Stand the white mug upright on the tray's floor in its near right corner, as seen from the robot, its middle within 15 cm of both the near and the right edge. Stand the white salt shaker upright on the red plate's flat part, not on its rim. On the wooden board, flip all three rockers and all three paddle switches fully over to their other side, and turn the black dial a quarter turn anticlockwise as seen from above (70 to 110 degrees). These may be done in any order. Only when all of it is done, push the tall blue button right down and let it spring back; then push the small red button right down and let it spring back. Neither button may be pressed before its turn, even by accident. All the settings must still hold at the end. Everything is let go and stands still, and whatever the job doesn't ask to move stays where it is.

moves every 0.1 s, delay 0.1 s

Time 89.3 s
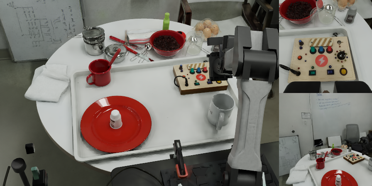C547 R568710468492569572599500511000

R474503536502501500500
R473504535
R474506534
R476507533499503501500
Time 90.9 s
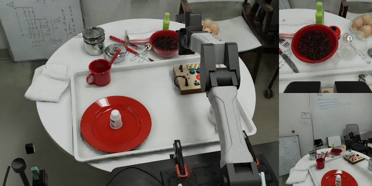C547 R544710505493564577600499510000

R496527493494502500500
R496520495496501500500
R495514498
R495512499
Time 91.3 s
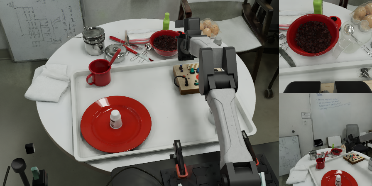C547 R545717503494568573600499509000

R495514499499501501500
R496517499
R496517499
R496515499
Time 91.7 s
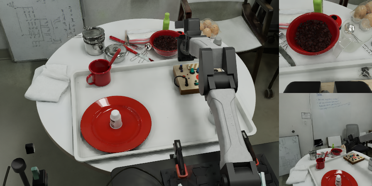C547 R544718502494569572600499509000

R496511500
R496508501
R496508501
R495508501
R496508501
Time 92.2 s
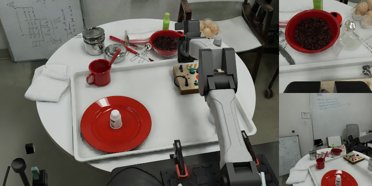C547 R544719502494569572600500509000

R497507501
R498503502
R500498503
R501496503
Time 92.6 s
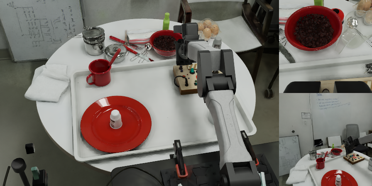C547 R543722502494569572600500508000

R501497502
R501498501
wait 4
R501504499499500499500
R501508497498500499500
R501511495
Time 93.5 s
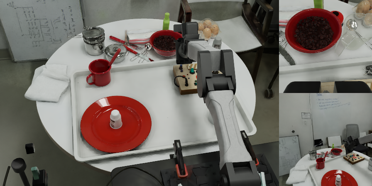C547 R543721503494568573600500508000

R501512494497500500500
R501513493496500500500
R500515492496500500500
R500516491496499500500
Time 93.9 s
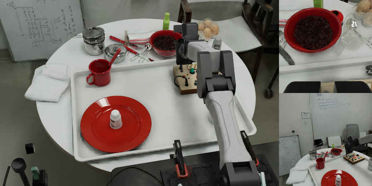C547 R543722503494569573600500508000

R501519490495499499500
R501519490495500499500
R501519490495500500500
R501518490495500499500
R501518490495500499500
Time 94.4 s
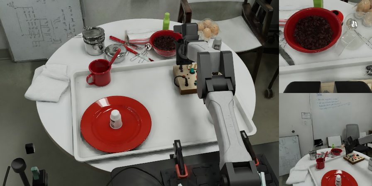C547 R543722503494569573600500508000

R501518490495500500500
R501518490495500500500
R500517490495499499500
R501516490495499499500
R501516490495500500500
R501516490495500500500
R501516491495500500500
R501515491495500500500
R500515491495499500500
R501515490495500499500
R501515490495500499500
R501515490495500500500
R501515490495500500500
R500515492496500500500
R500516494497500500500
R500516494497500500500
R500516493497500500500
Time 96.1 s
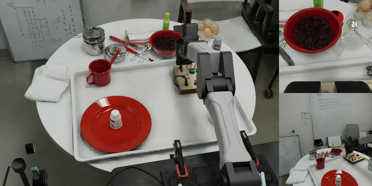C547 R543722503494568573600500508000

R501516493496500500500
R501516492496500499500
R501516492496500499500
R501516491495500499500
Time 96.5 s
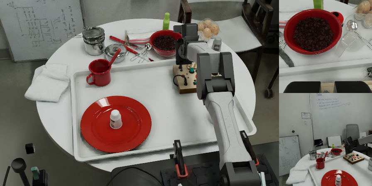C547 R543723504494567574600500508000

R501516491495500500500
R501516491495500500500
R501516489495500500500
R501516490495500499500
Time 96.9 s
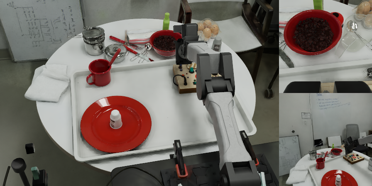C547 R543723504494567574600500508000

R501516489495500499500
R501516489495500499500
R501516489495500500500
R501516489494500500500
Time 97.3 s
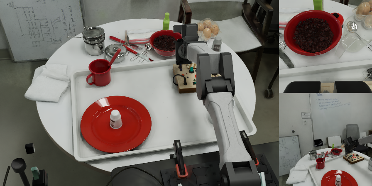C547 R543722504494567574600500508000

R501516488494500500500
R501516488494500499500
R501516488494500499500
R501515486493500499500
R501514484493500499500
R501513483492500499500
R501512481492500499500
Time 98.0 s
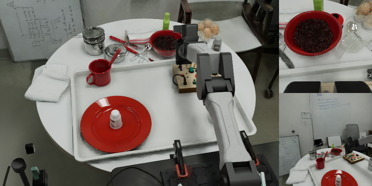C547 R543722505494566575600500508000

R502511479490500499500
R502509477490500499500
R502510477489500499500
R502509478489500499500
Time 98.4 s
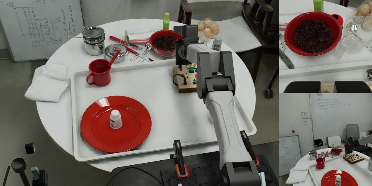C547 R543722504494565576600500508000

R502509479489500499500
R502509479489500499500
R502509479489500499500
R502509478488500499500
R502510478488500499500
R502509478489500499500
R502509479489500499500
R502509479489500499500
R502509479489500499500
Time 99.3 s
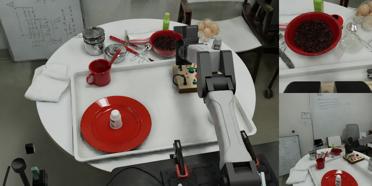C547 R543722504494564576600500508000

R502509479489500499500
R502509479488500499500
R500500500500500500500
R500500500
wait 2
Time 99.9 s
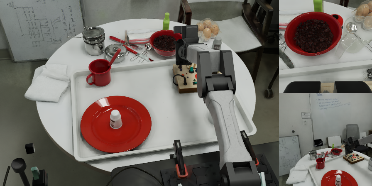C547 R543722504494565576600500508000

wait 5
R500485504502500500500
R499470508505500500500
R499449513508500500500
R498429518511500501500
R498430518511500501500
R499431518511500501500
R498420521514500501500
R498420523514500501500
R498421523515500501500
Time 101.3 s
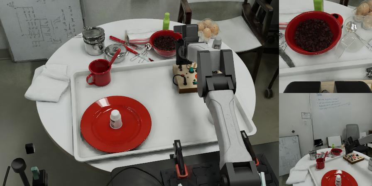C547 R543722503494566575600500508000

R498421525516500501500
R498421525516500501500
R498420526516500501500
R498420526516500501500
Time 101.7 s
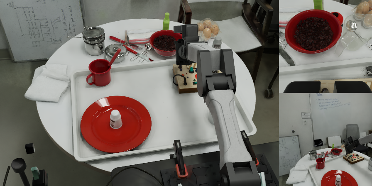C547 R543722503494567574600500508000

R498423526516500501500
R498430524515500501500
R498430522515500501500
R499450513509500501500
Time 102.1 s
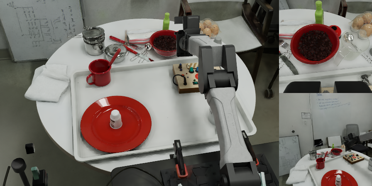C547 R543710507494561579600500508000

R500471503503500500500
R502495488494500499500
R504513475486500499500
R506524463479500498500
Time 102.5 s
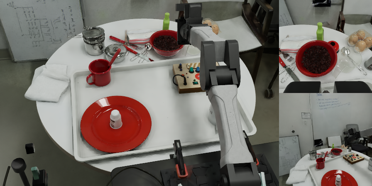C547 R543698509494556582600500508000

R506529456475500498500
R506533456475500498500
R506534460477500498500
R505525471484500499500
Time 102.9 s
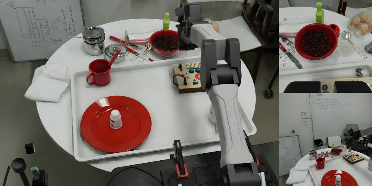C547 R543703500494570571600500508000

R504524480489500499500
R503524488492500499500
R502527490493500499500
R502530490493500499500
